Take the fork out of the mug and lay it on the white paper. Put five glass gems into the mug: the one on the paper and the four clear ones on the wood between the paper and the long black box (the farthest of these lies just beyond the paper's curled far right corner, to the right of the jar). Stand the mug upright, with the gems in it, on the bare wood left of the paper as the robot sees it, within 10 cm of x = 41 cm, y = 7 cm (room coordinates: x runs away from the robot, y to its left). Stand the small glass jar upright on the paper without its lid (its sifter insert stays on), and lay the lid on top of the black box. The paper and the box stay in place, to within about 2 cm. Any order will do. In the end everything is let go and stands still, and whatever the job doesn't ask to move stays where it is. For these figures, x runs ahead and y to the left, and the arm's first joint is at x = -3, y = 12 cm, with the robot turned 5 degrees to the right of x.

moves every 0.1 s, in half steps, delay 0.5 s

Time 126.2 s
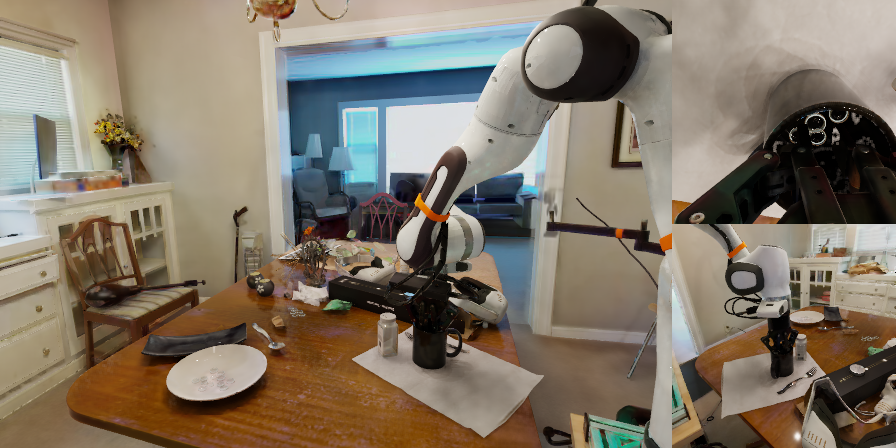C511 R557619465502600502421500561021e586474382

hold
hold
hold
R500476500
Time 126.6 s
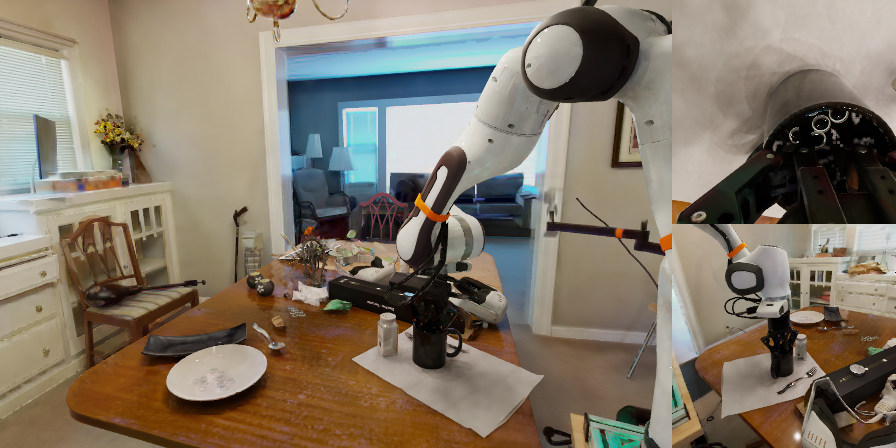C511 R558619465502600502421501561020e586474382

R502452501
R502428501502500501506
R502412496502502501506
R509414480501506503510
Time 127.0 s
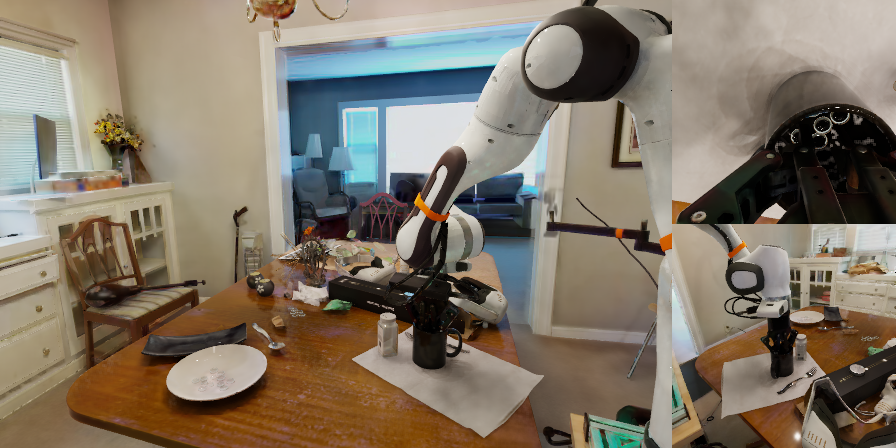C511 R558619464502600501421501561020e586474381

R517424466501510503505
R523450458501512503510
R525474454501512503505
R520490454499510502505
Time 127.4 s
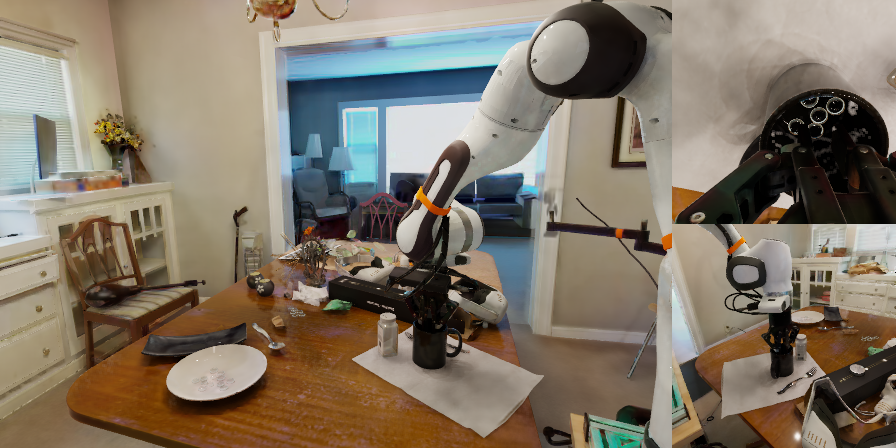C511 R558612466503600501420502560026e590473380

R516498459499510502500
R514500464502510501500
R512500468502508501500
R513500471502508501500
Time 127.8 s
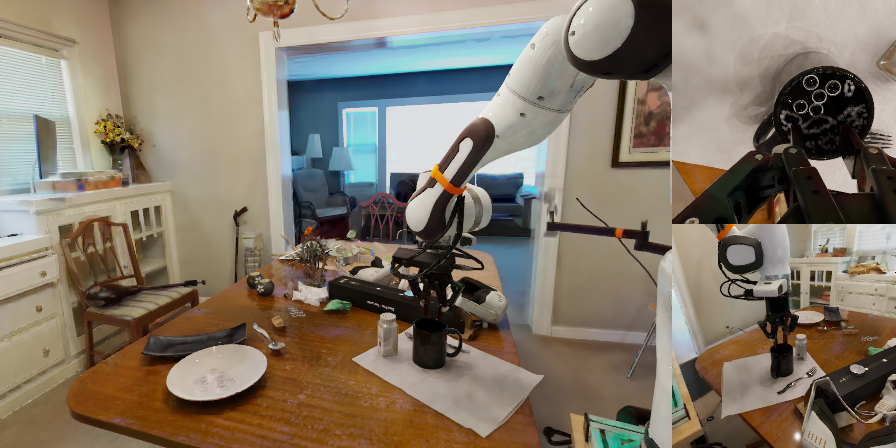C511 R561603464503600501422501563036e597469375

R509498475503506503500
R505496480503506503500
R500496485503504503500
R499496487504504502500
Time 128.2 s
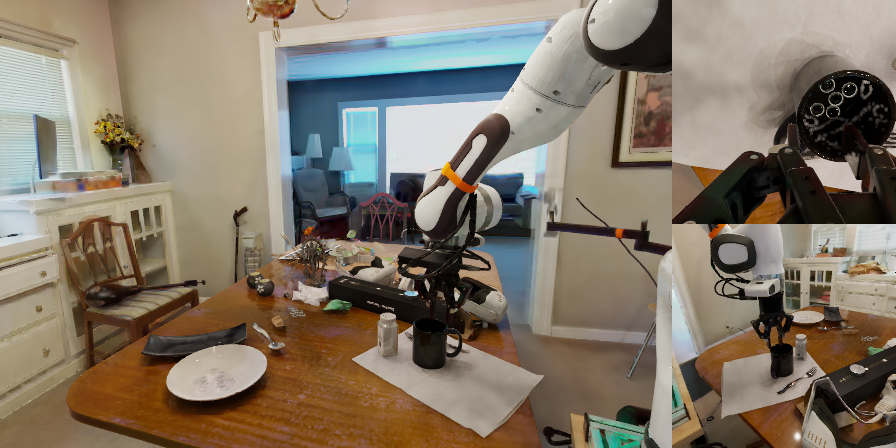C511 R564604461503600500425502566037e601468374

R499498488
R499498487
R497498488
R495498491
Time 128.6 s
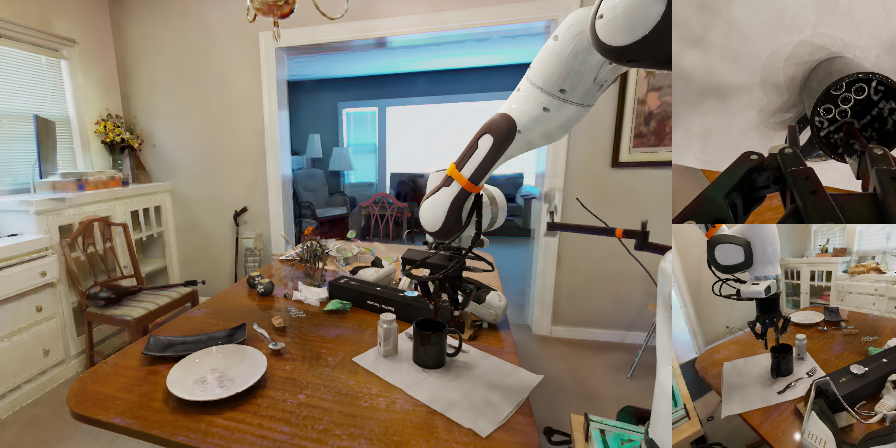C511 R565604459503600500425503567037e603467373

R495498496
hold
hold
R500502504
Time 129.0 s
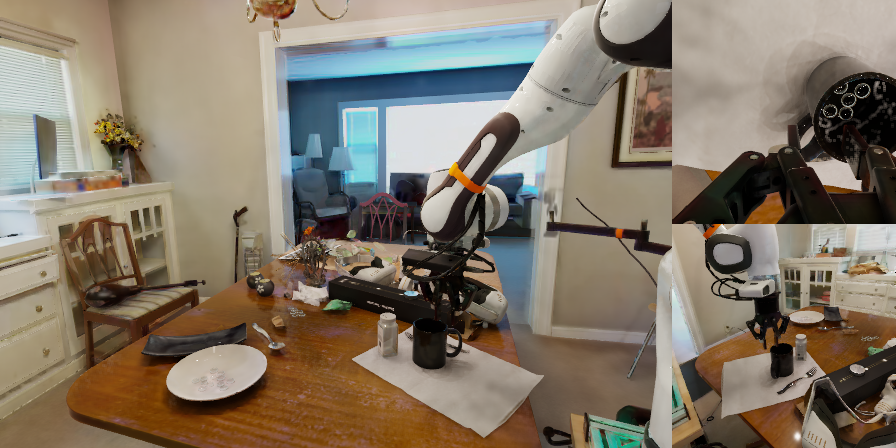C511 R565604459504600500426503567037e603467372

R500502504
R500502504
hold
hold
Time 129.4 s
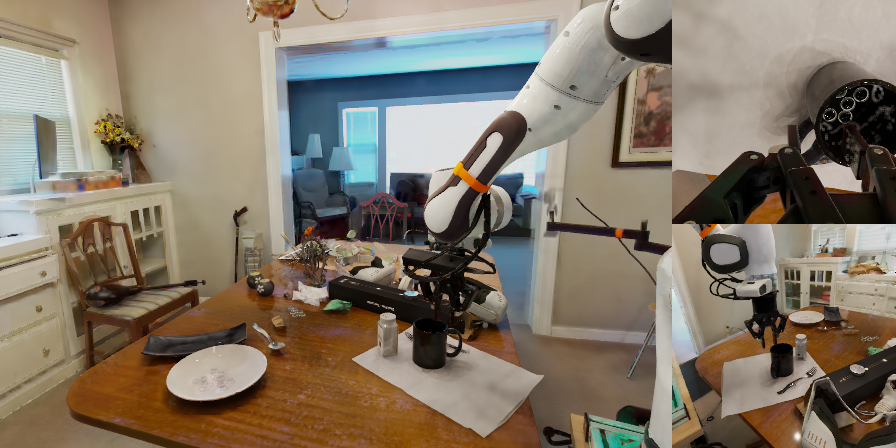C511 R565603457502600501427501568037e605467371

hold
hold
hold
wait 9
R499516497
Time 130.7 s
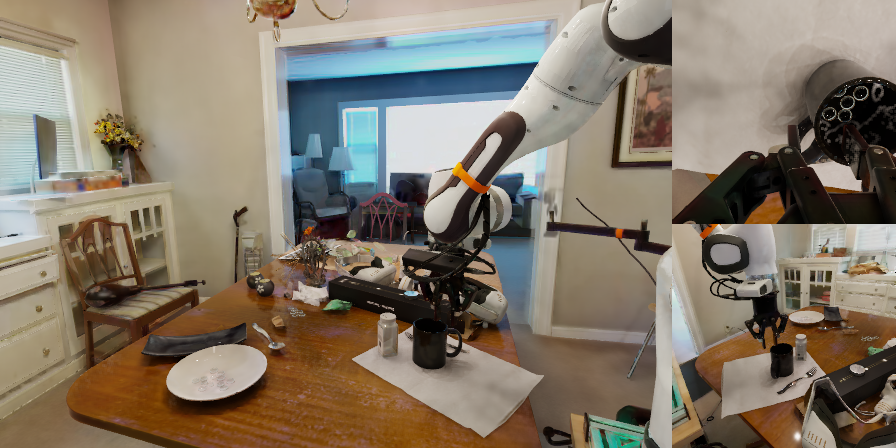C511 R565603458503600501427501568037e605467372

R500530500
R500536500
R499540497
R499538497
R498532495
R498526495
R498524495
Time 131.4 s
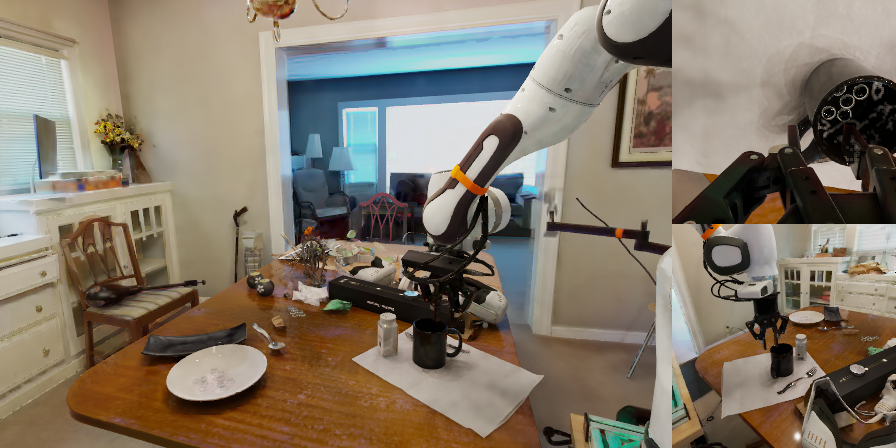C511 R565605459503600502427501568037e602468373

R496522494
R496522494
R497518492
R497512492
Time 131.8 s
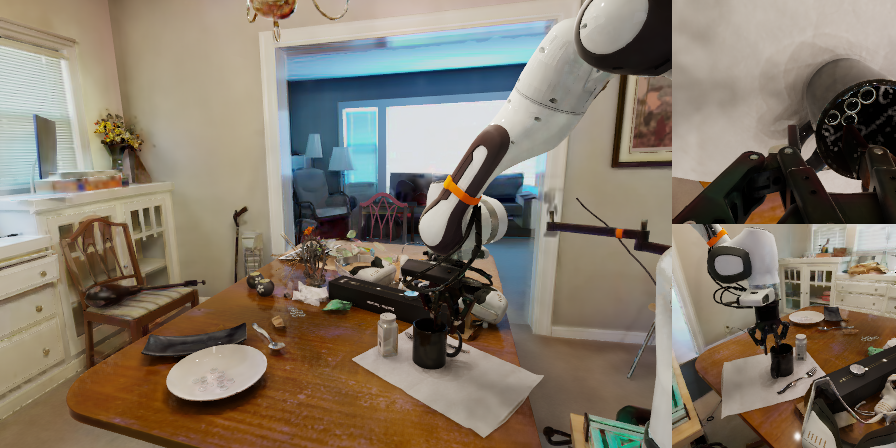C511 R565610459504600502427502568037e599469375

R497508492
R497504492
R496504494
R499502493
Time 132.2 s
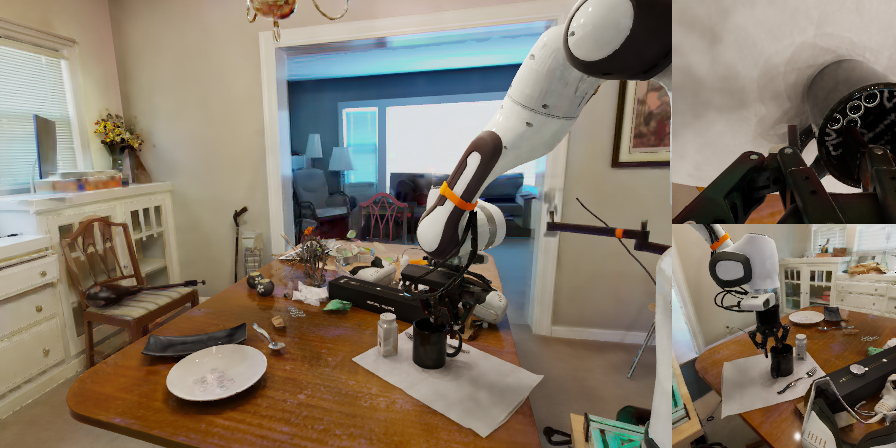C511 R565613459504600502427502568037e596470376

R501502494
R502502496
hold
hold
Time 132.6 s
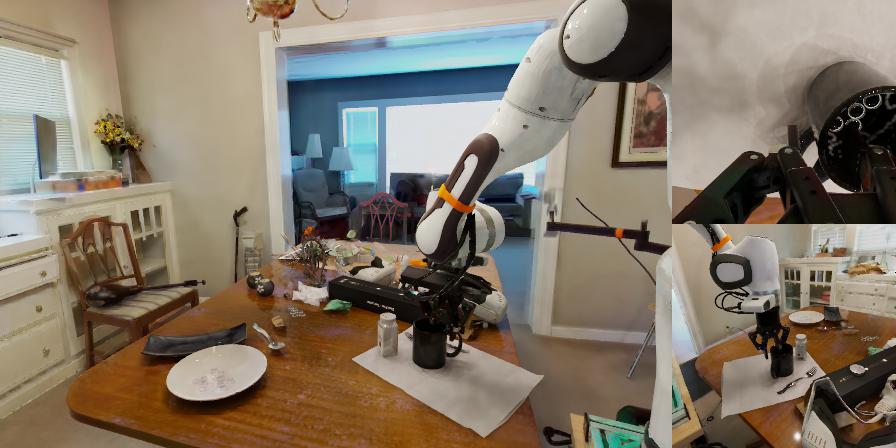C511 R565613459504600501427502568037e595470377

hold
R500498500499500502464
R500498500499500502464
R500498500500500500466
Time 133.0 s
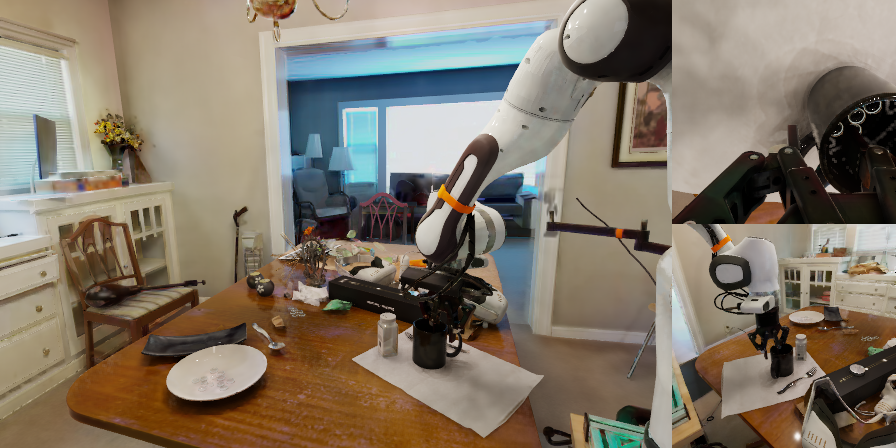C511 R565614458503600501426501568037e595470377

R500498500500500500476
R498498499500500500485
R501498498500500500493
R501498498500500500493
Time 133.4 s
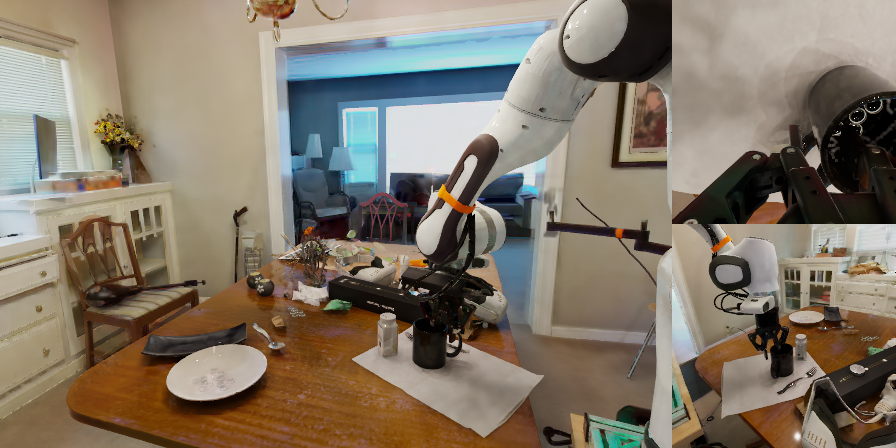C511 R565614458502600501426501568025e595470377

R501498498500500500493
hold
hold
hold
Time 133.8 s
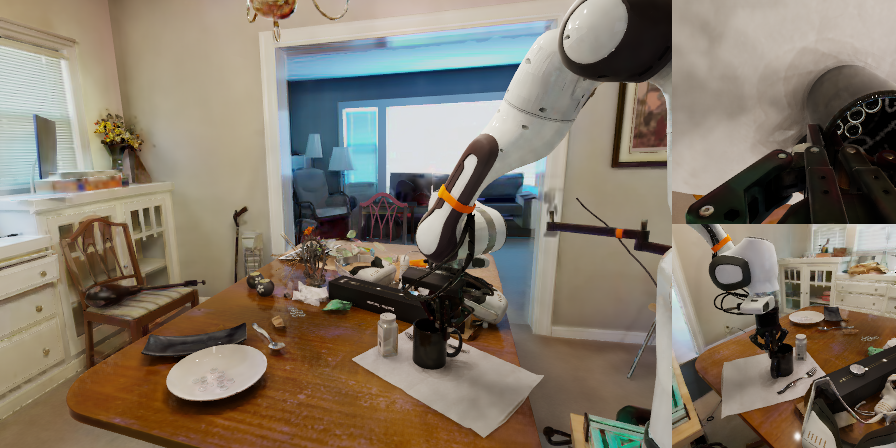C511 R565614458502600501426501568007e596470376

hold
R494476489
R486456478
R470456458
R453462438
R444474425
R443484417
R445488418
R447490424
R446490425
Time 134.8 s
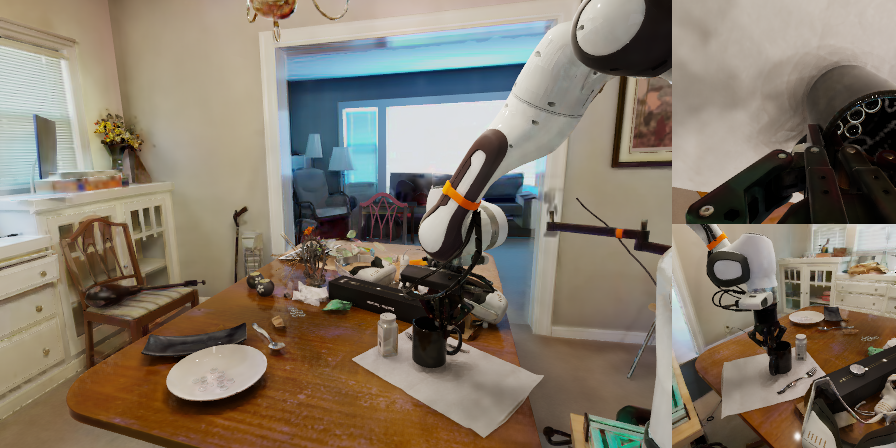C511 R562611455503600502426501567007e599468374

R445490427
R445490427
R445490427
R447490428
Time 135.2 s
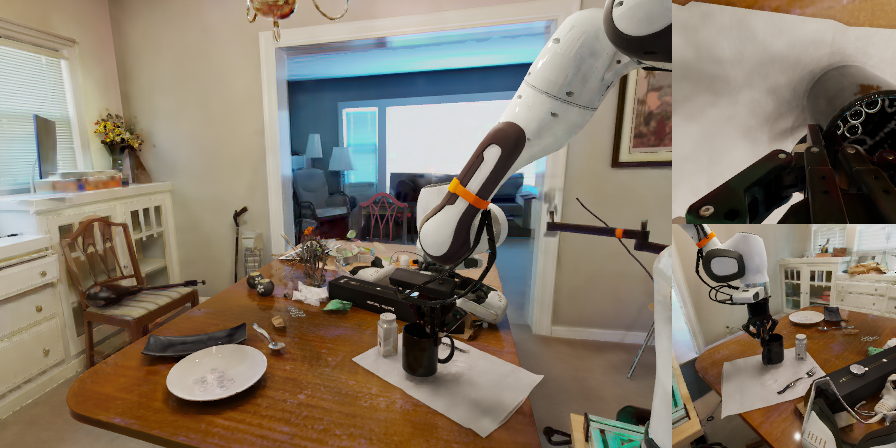C511 R554610442503600501425501566007e603467370

R446490430
R446490430
R444492429
R445492432
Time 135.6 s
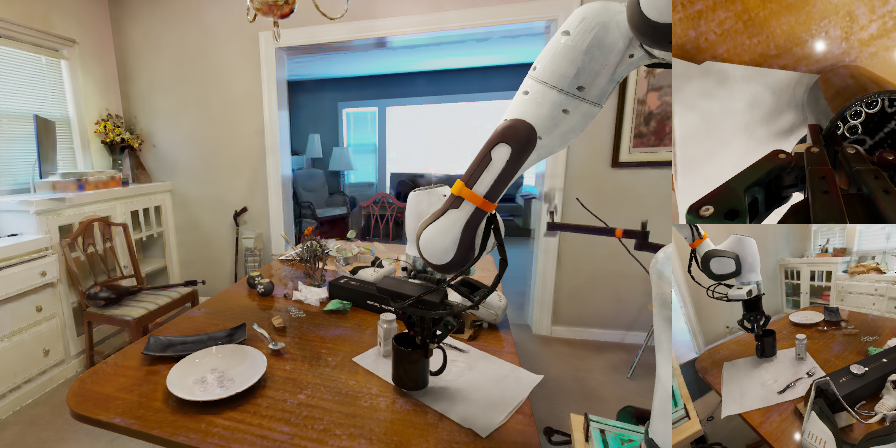C511 R546610431503600501425502567007e604466367

R450492436
R458492451
R465496460
R471500467
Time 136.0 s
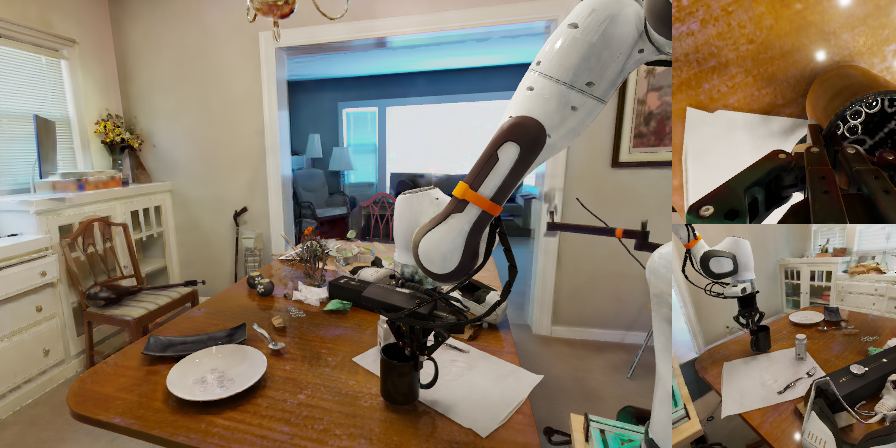C511 R538610419503600501425502566007e604466365

R474502471
R474504475
R477504483
R481510489
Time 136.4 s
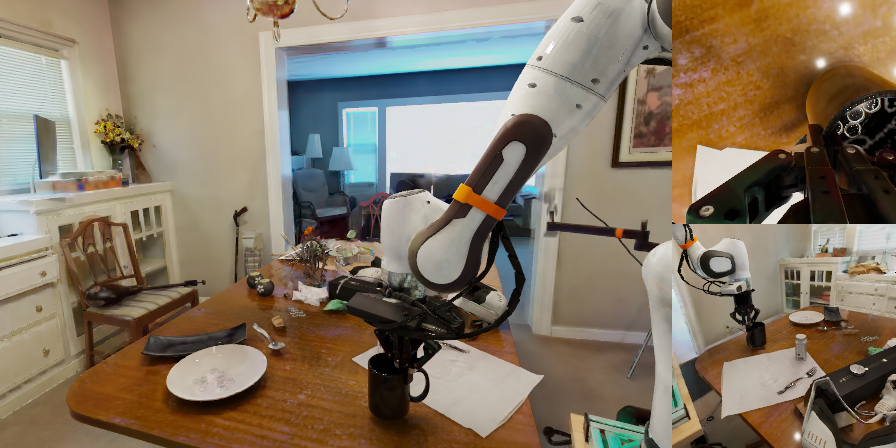C511 R533610411503600501425501566007e603466363

R483514494
R484520497
R484524497
R484524497
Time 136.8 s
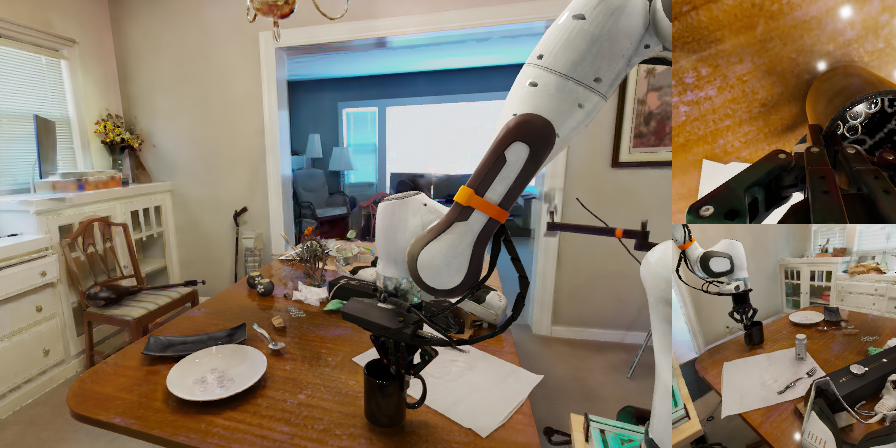C511 R530611407503600501425502566007e603466363

R484518497
R483512499
R483506499
R481504498
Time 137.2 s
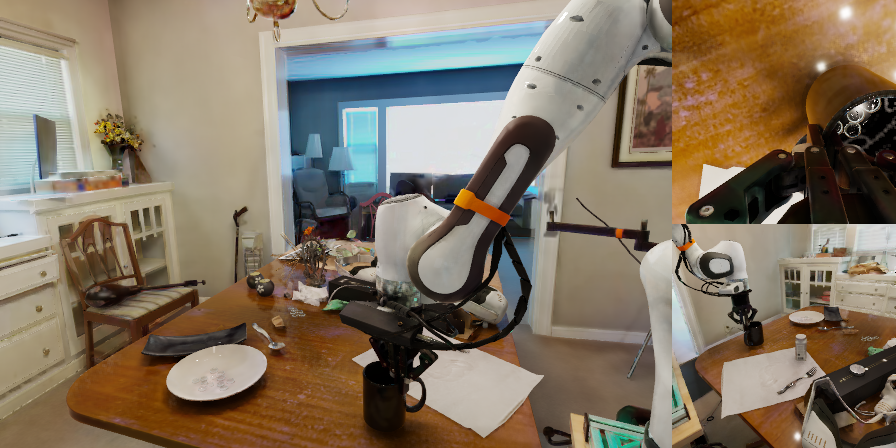C511 R530612406503600501425501566007e602466363

R481502498
R481502498
R485502500
R488502501
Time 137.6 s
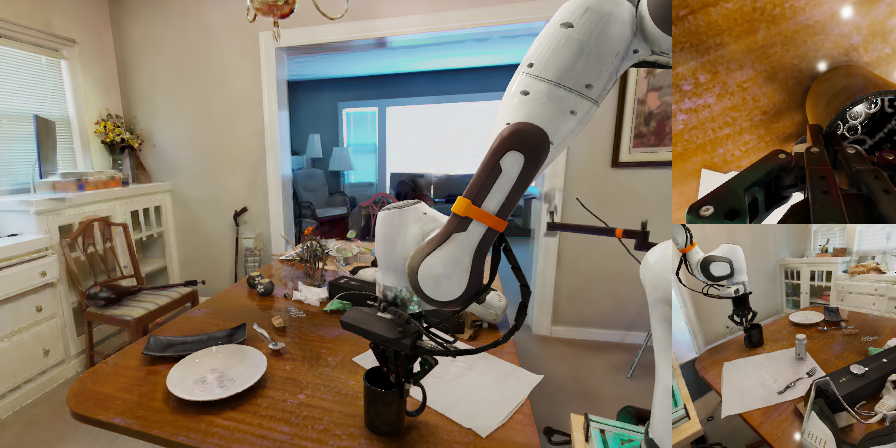C511 R530614406503600501425502566007e600466363

R491502505
R496502505
R498500504
hold
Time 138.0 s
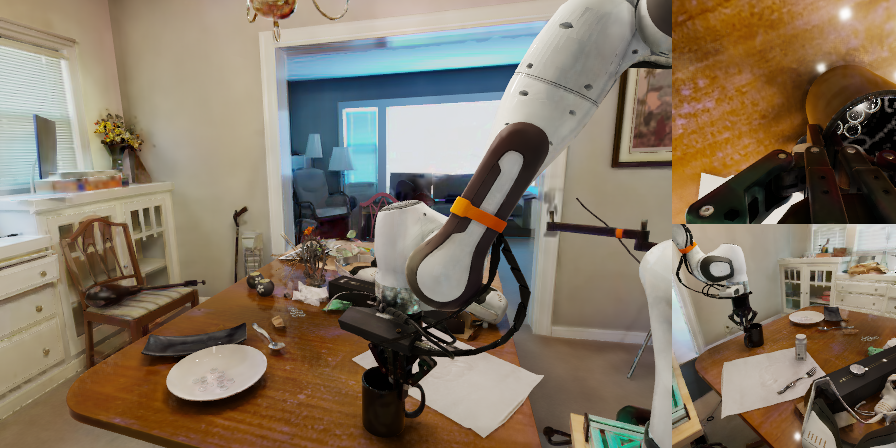C511 R529614406502600501426501567007e599466363

hold
hold
hold
hold
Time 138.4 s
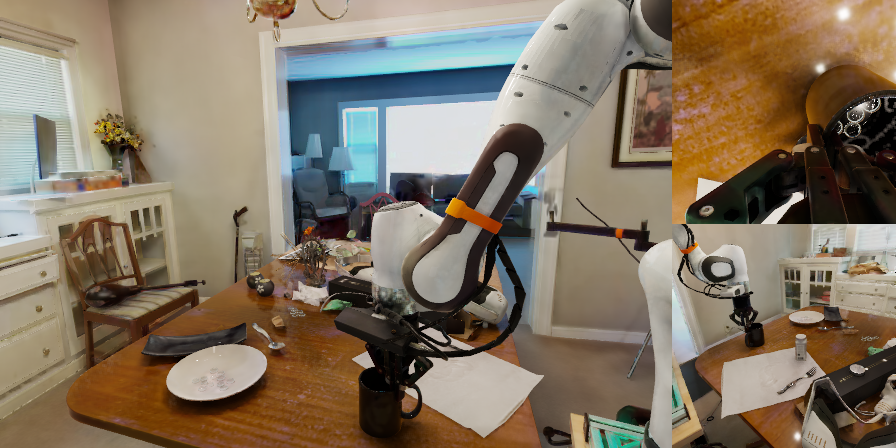C511 R528615406502600501426501568007e598466364

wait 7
R503500499500500500533
R503500499500500500533
R501500498500500500531
R502500496500500500522
R503502497500500500514
R503502497500500500505
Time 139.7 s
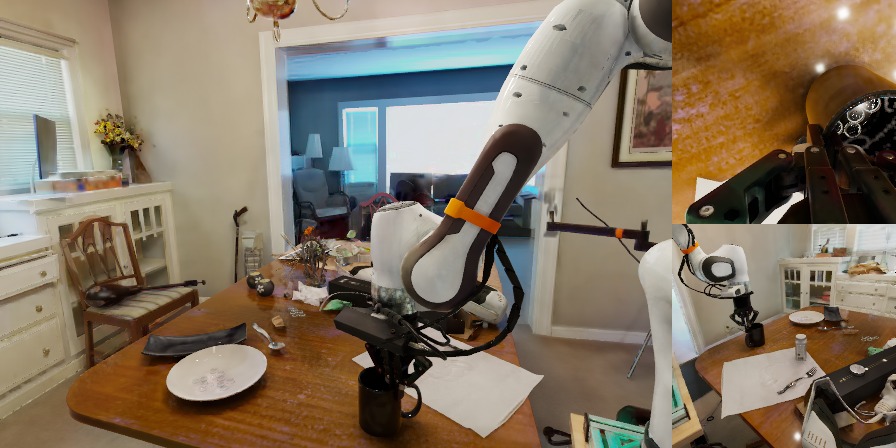C511 R528615406502600501427501568008e598466364

R503502497
R503502497
R503502497
hold
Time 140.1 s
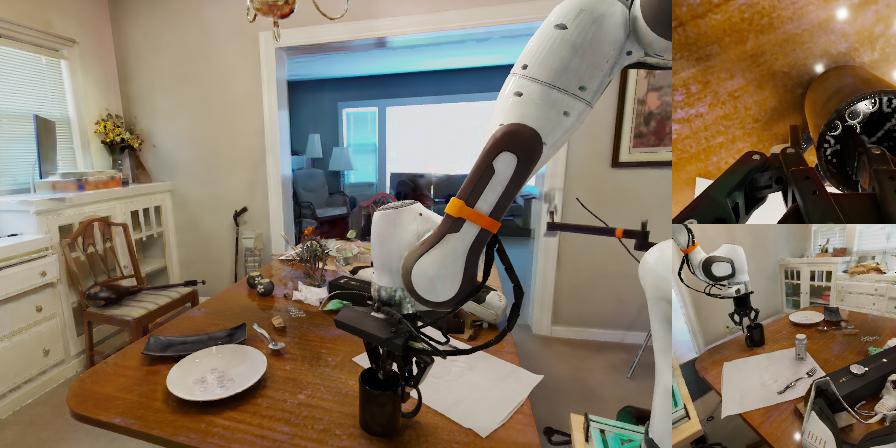C511 R528614406502600501427500568037e598466364

hold
hold
hold
R499474502
R499448502
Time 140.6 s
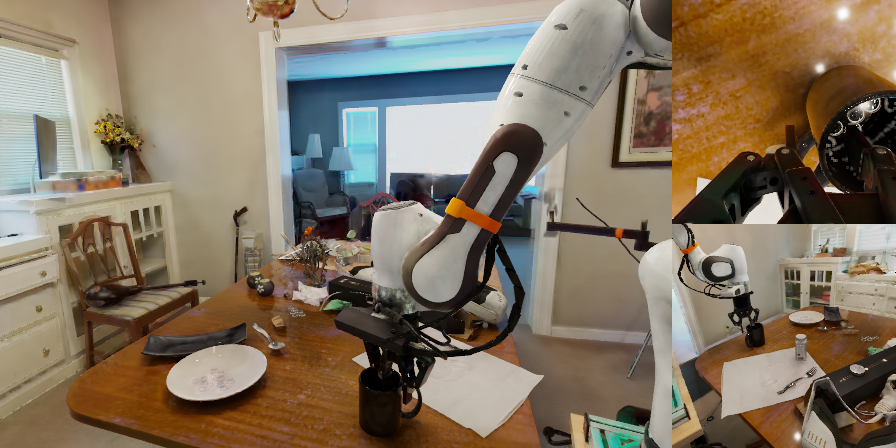C511 R528614406502600501427501568040e598466364

R502422501501500498507
R504406500499498497507
R504398502499500497520
R505398502501500498515
R505428504502500496513
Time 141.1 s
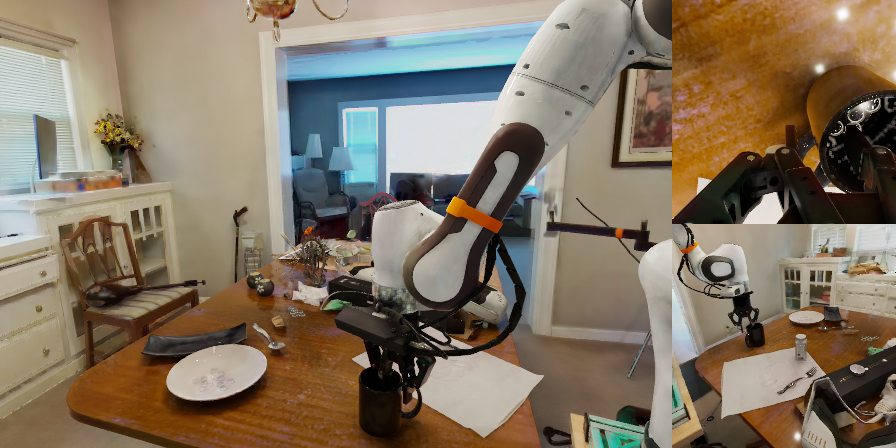C511 R528613406502600501427500568040e600466363

R506458505
R508482506501500494500
R507496508501500492500
R507500510501500492500
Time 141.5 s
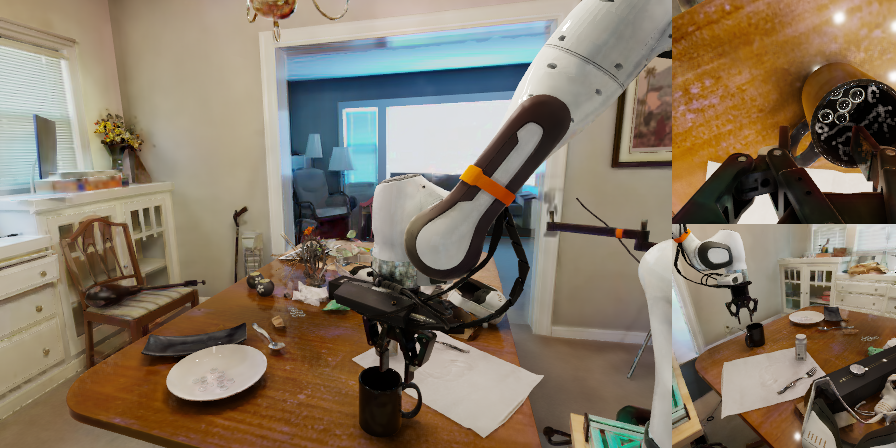C511 R527600406500600501427500568058e611465360

R505500509501500494500
R502500510
R499500508
R497502507
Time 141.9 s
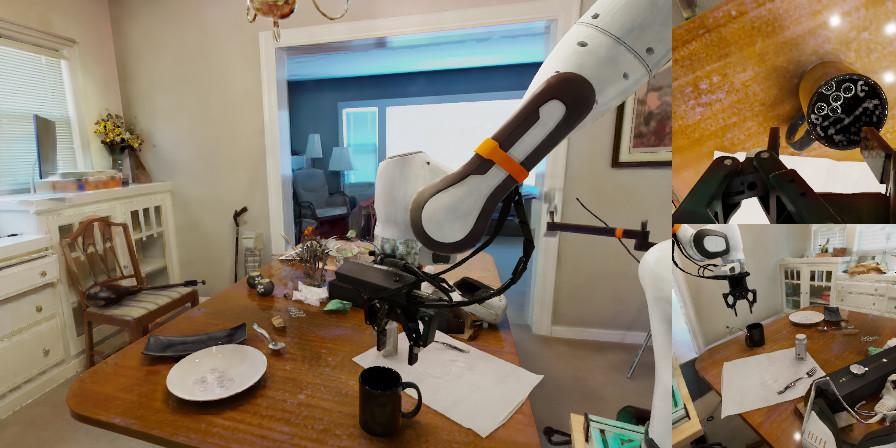C511 R527594405499600501427499568062e617465358

R496502505
R497504501
R500502500
hold
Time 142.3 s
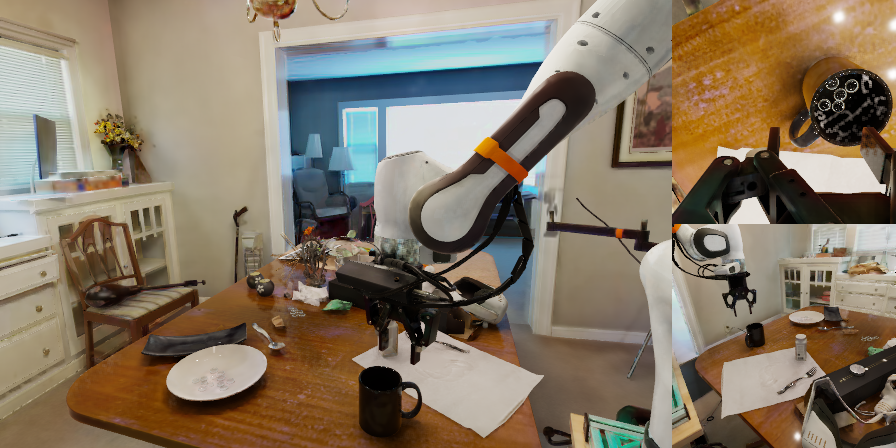C511 R528594406502600501427501568062e616465358

hold
hold
hold
hold
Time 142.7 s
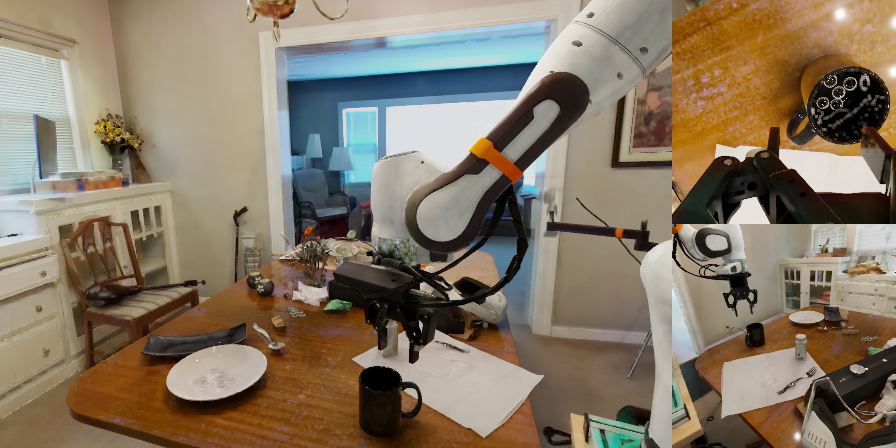C511 R528595406503600501427501568062e615465358

hold
hold
hold
hold
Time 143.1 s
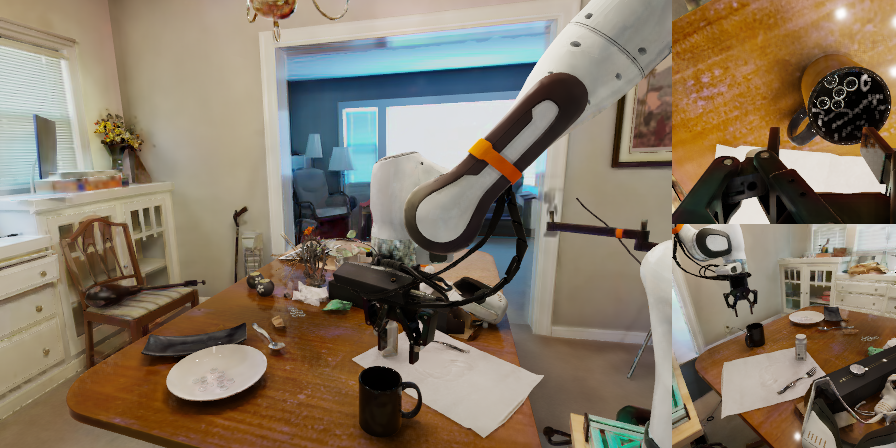C511 R528595406503600501427501568062e615465358

hold
hold
hold
hold
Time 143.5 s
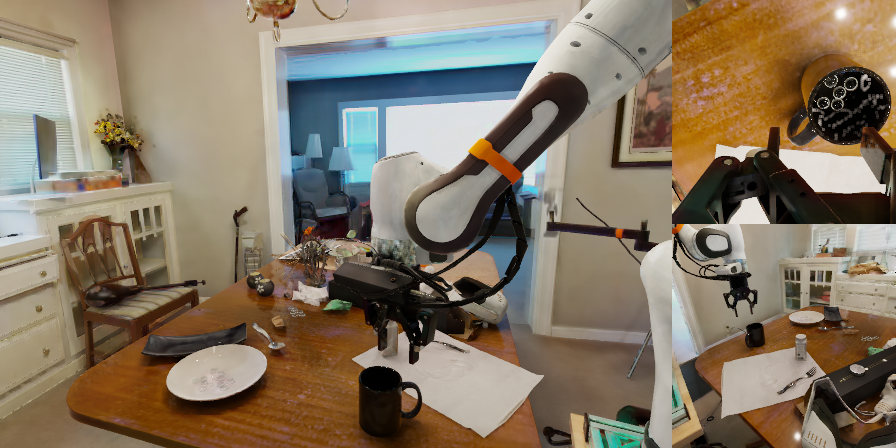C511 R528595406503600501427501568062e615465358

hold
hold
hold
hold
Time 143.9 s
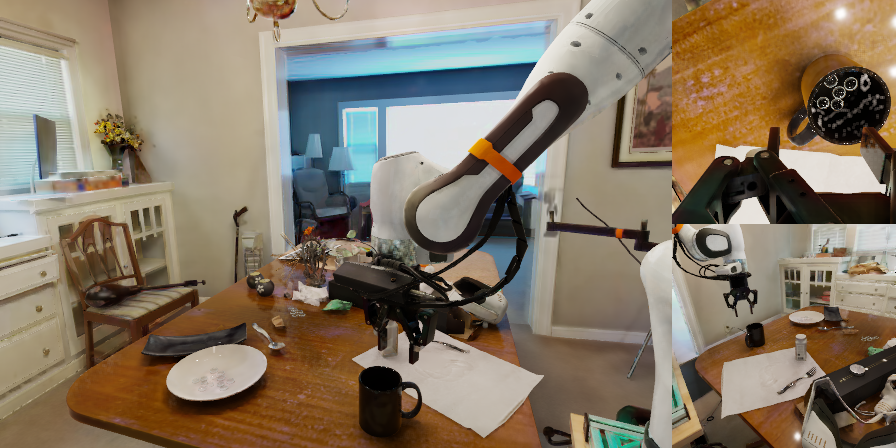C511 R528595406503600501427501568062e615465358

done
